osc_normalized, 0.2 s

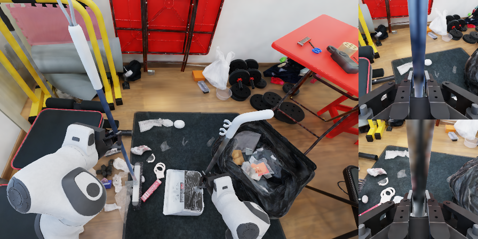R 388 -53 400, 77 3 -64, 8 -100 5, 17. L 506 331 635, 72 -40 -57, -42 -90 11, 17. Camera 153 220 1197, 57 -20 -80, -17 -98 12

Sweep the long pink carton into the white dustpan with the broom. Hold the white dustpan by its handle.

[0.000, 0.000, 0.000, 0.000, 0.000, 0.000, 0.99, 0.075, -0.119, 0.019, -0.006, -0.050, -0.158, 1.00]
